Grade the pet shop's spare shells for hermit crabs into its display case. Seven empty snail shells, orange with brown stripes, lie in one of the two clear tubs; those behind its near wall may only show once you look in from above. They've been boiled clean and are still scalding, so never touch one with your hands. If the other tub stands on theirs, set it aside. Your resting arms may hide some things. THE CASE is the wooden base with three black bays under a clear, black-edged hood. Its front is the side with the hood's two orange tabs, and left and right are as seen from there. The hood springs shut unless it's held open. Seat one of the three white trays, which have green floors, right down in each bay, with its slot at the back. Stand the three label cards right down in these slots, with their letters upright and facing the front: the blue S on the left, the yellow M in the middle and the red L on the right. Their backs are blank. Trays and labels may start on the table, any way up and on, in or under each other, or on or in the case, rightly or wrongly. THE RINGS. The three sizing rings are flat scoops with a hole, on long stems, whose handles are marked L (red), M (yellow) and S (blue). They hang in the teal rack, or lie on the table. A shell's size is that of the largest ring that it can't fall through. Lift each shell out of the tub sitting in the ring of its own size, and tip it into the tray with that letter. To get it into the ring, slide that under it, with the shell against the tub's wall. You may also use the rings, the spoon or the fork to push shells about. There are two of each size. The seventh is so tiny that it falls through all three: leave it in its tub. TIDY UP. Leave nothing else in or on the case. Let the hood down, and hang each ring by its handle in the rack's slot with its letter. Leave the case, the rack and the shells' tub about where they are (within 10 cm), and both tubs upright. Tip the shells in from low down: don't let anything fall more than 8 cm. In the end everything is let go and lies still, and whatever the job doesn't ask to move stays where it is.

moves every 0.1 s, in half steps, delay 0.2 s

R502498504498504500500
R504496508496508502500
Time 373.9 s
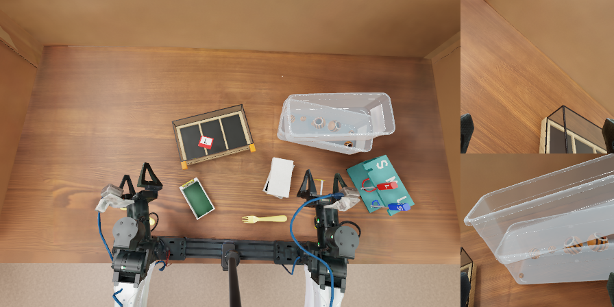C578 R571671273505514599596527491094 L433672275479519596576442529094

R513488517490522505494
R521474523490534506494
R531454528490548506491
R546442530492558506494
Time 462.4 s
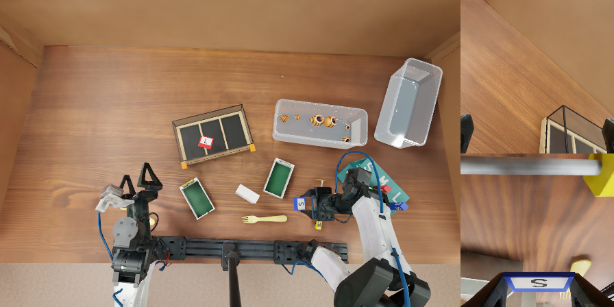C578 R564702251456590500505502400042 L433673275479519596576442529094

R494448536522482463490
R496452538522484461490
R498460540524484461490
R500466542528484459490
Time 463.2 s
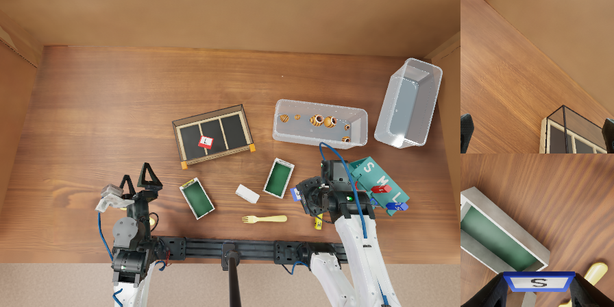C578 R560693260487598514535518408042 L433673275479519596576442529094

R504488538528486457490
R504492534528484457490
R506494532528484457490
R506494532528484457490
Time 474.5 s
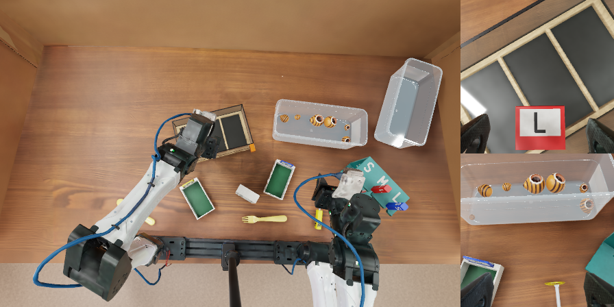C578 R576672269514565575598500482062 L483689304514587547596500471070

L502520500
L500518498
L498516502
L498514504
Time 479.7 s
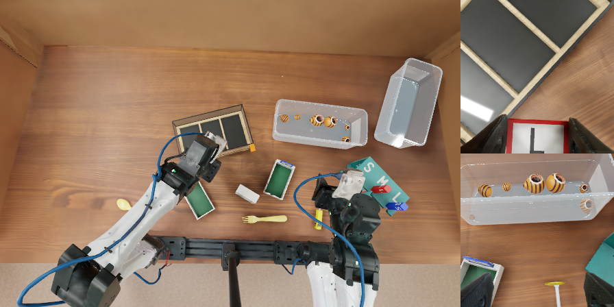C578 R576672269514564575598500482062 L488692286523590536583501444043

L536496456509542490490
L538504456511542487490
L536506454509542488490
L534512456507540490490
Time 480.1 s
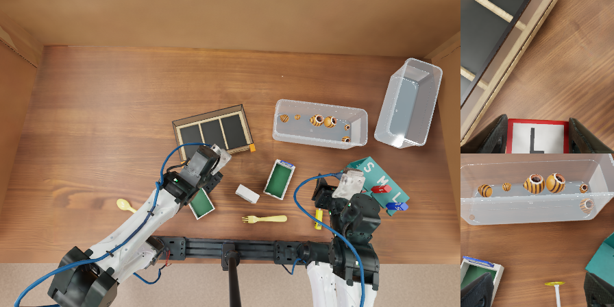C578 R576672269514564575598500482062 L490698278529591531572500430043

L534512462509538488490
L532508468507532488490
L525512479505524490490
L526510491505518490490
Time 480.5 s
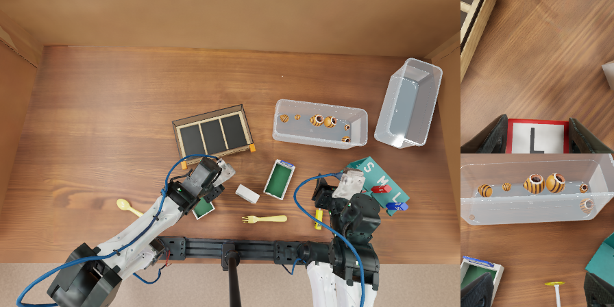C578 R576672269514564575598500482062 L493707269535590525558500419043

L522512493504516492490
L520506495504514492490
L520496499505512490490
L520492501505510490490
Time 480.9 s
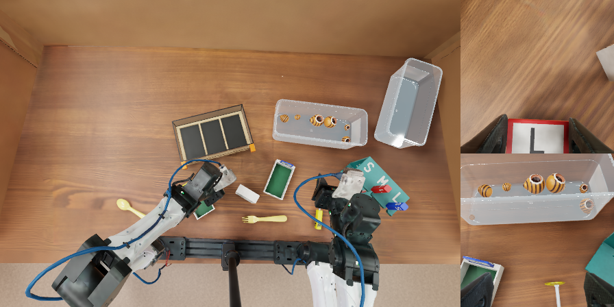C578 R576672269514564575598500482062 L493712268536590523555500416043

L520490503505510490490
L520492503505510490490
L520492505505510490490
L518498501504508492490
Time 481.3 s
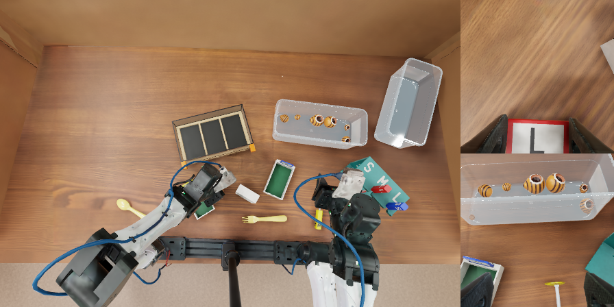C578 R576672269514564575598500482062 L494715267537590523554500416043

L514498499502508494490
L508498496502508496490
L506498494500508498490
L506498494500508498490
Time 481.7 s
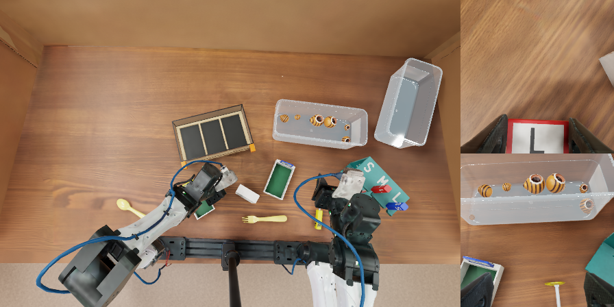C578 R576672269514564575598500482062 L495715268540588525553500415043

L506496494500508498490
L506496494500508498490
L506496494500508498490
L506496494500508498490
L506496494500506498490
L506498494500508498490
L506498494500506498490
L506496494500506498490
L504498494500506498490
L506496494500508498490
L504498494500508498524
L506496494500508498524
L504498494500508498516
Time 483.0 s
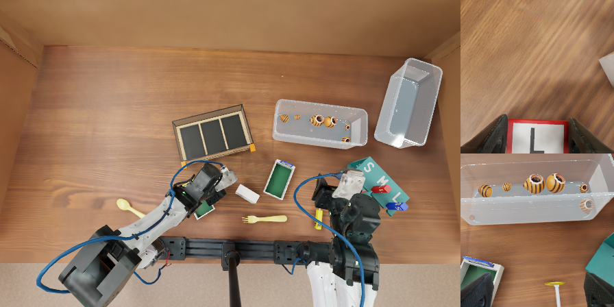C578 R576672269514564575598500482062 L496715269540588525553500415046

L504498492500508500500
L504498492500506500500
L504498492500506500500
L510474501502506496500
L519452511506506494500
L517422513508502494500
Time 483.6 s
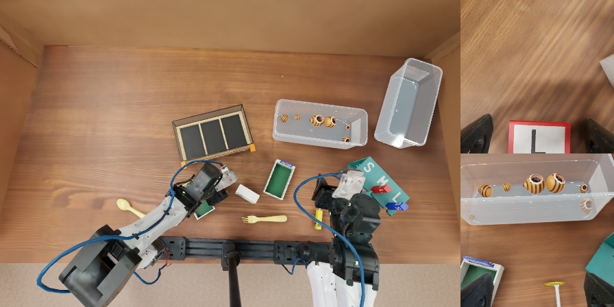C578 R576672269514564575598500482062 L496715268540588525553500415065

L517396519510498492500
L512372531519484485500
L506364542527472481500
L492376542529458481500
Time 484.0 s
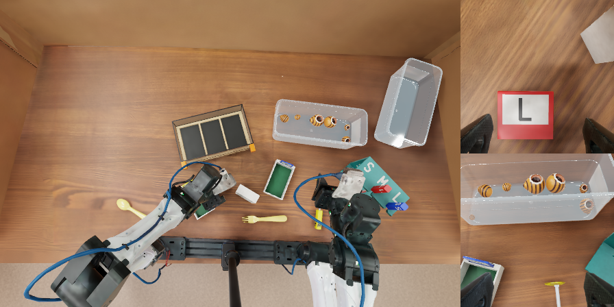C578 R576672269514564575598500482062 L493710264536591519551497414066

L482388543527448483500
L476406545527442483500
L474420545529440483500
L470436544529438483500
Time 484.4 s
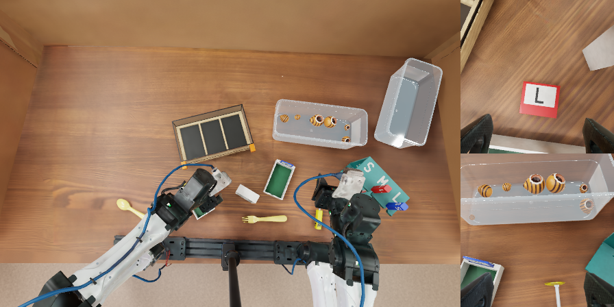C578 R576672269514564575598500482062 L489697266535587534566503425066

L462454538527438485500
L456466534525436485500
L456466534527436485500
L456464536529436483500
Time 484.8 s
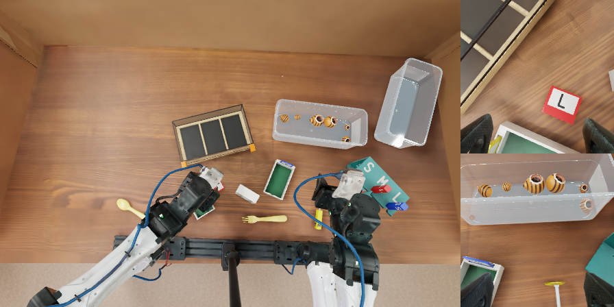C578 R576672269514564575598500482062 L485693269528582549581508441066

L456462536529434483500
L454464534529434483500
L454462532531434480500
L454468532531436480500
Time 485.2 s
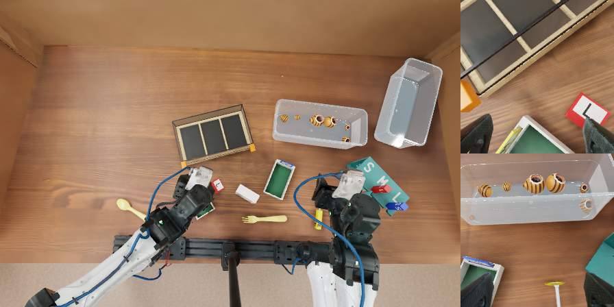C578 R576672269514564575598500482062 L478693271514577562593511465066

L454472532533436480500
L457480530531440480500
L463484524527448483500
L469484522525456485500
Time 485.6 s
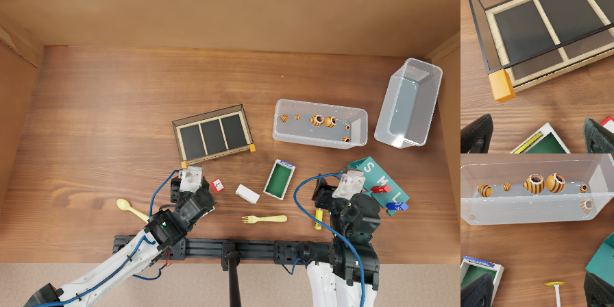C578 R576672269514564575598500482062 L471694273496569572599510495066

L477480521523464485500
L485476519521472487500
L489478519519476487500
L489480519519476487500
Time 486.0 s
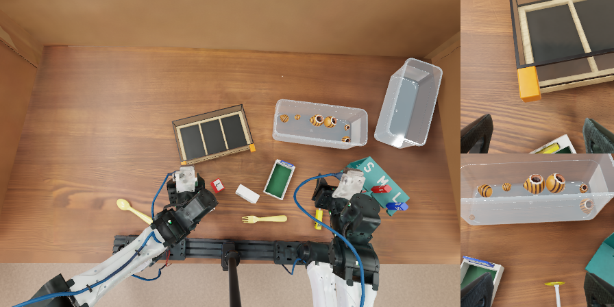C578 R576672269514564575598500482062 L467696274486566574599509510066

L487484517519476487500
L487484517519476487500
L493478516517480487500
L497474514515486489500
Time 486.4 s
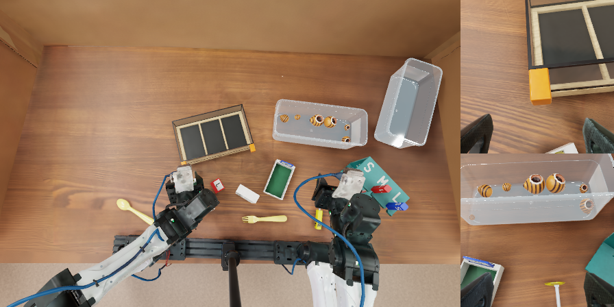C578 R576672269514564575598500482062 L465697275481563575598507519066

L499472514515488489500
L501472514513490489500
L501472514513492489500
L503474512512494491500
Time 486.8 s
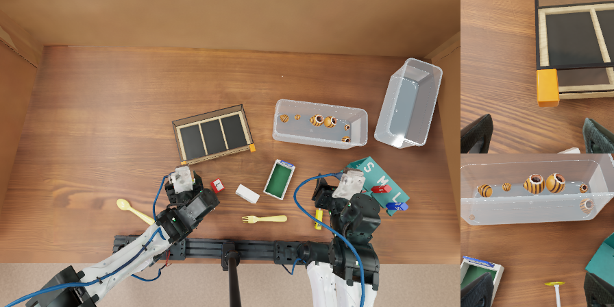C578 R576672269514564575598500482062 L464697275479562575597506522066

L505480510510496494500
L504486508506498496500
L504490506
L504492504
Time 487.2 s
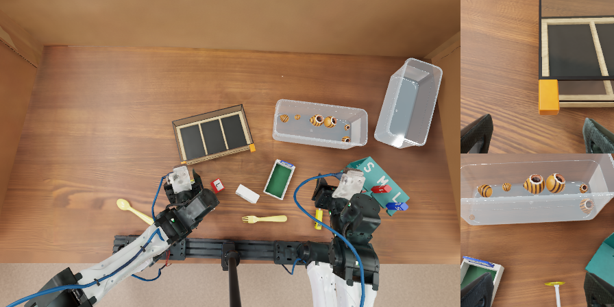C578 R576672269514564575598500482062 L464695276478559577597503525066

L504494504
L504496504
L504496502
L504498502
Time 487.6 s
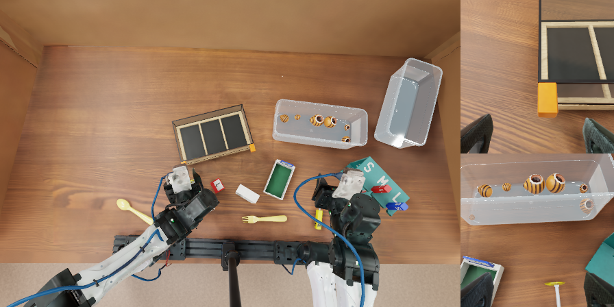C578 R576672269514564575598500482062 L464695277479559578597501525066

L504498502
hold
hold
hold
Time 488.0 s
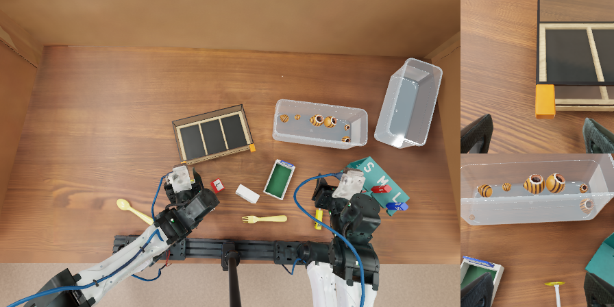C578 R576672269514564575598500482062 L464694277479558578597501526066

hold
L499506510498498500496
L495512522
L493518526496500502491
L491524520494502506493
L493526514492504508500
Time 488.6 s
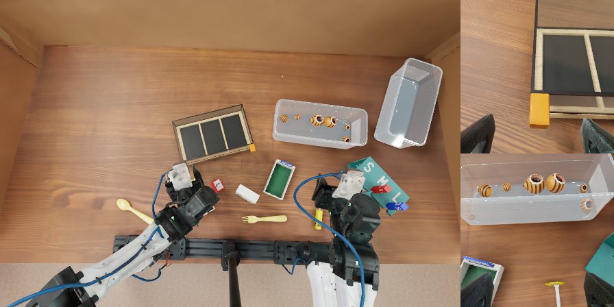C578 R576672269514564575598500482062 L465694280479557579596498527061

L490528508492504508500
L490526505492504506500
L492528502492506506494
L492530500492506506494
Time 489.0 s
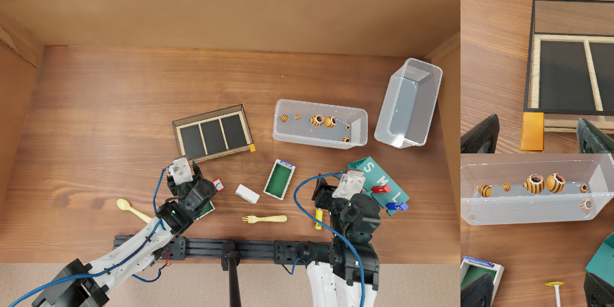C578 R576672269514564575598500482062 L465695284479557580596498527056

L492536498490506506500
L490536493488506509500
L487534489488504509500
L487534489488504507500
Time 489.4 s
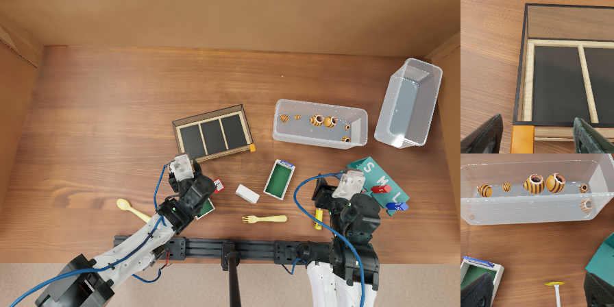C578 R576672269514564575598500482062 L466695286481556581597497526051

L485534487488502507500
L487534487488502505500
L487534487488502505500
L487534489488502505500
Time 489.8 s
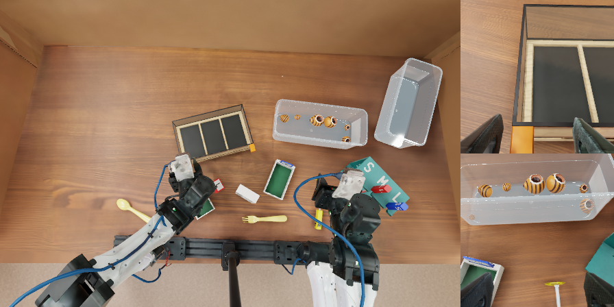C578 R576672269514564575598500482062 L466695286481556581597498525050

L487534489488502505500
L487534487490502505500
L485532489490502505500
L487532489488502505500
L487532489488502505500
L487532489488500505500
L485532489488500505500
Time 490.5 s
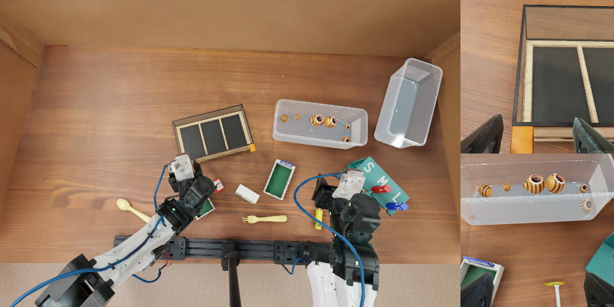C578 R576672269514564575598500482062 L466695286481555581597497524050

L487532489488500505500
L487530489488502505500
L487530489490502505500
L487530489490500505500
L487532489488500505500
L487532489488500505463
L487530489490502505463
L487526487490500505479
L500500500500500500500
L500500500
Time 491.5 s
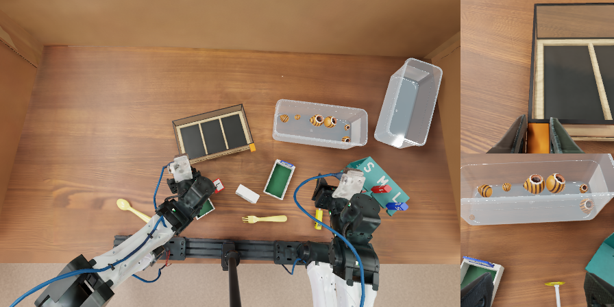C578 R576672269514564575598500482062 L464695285477555580596502526016

hold
hold
L502502500500500498507
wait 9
L507484512494502494500
L513466523487504489500
L510442538479506485505
L507424550477506481500
L501416562477506483500
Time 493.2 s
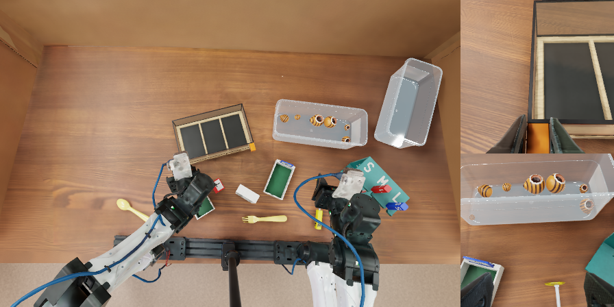C578 R576672269514564575598500482062 L463694286478561576597503526016

L496412570479504485500
L492416581481502489500
L488420589484502491500
L485430597484502491500
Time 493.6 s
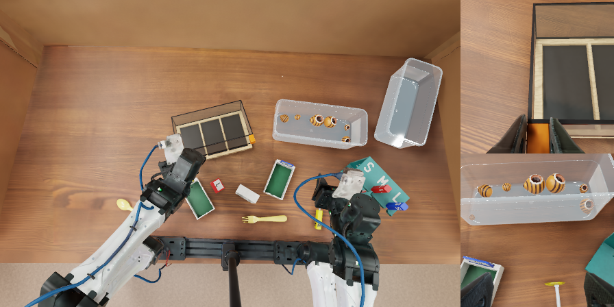C578 R576672269514564575598500482062 L462685292483577561597502525016

L483440603484502491500
L490462577492500494500
L492474575492500494500
L492482575486500493500
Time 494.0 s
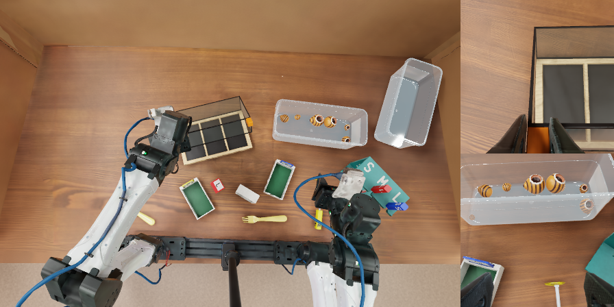C578 R576672269514564575598500482062 L459675304486586549597502524016

L494486570488500493500
L492492577488500491500
L494498576484500491500
L495502568486500491500
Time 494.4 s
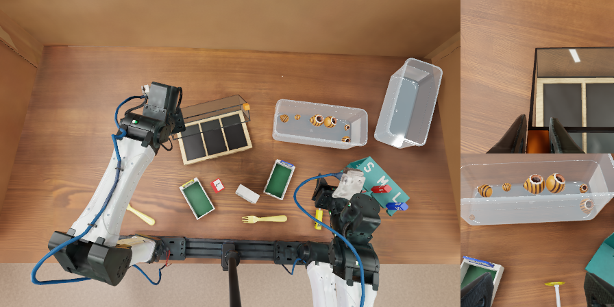C578 R576672269514564575598500482062 L456670315488591541597503524016

L497508564488500491500
L501514554486500491500
L501516554488500491500
L502516548490500493500
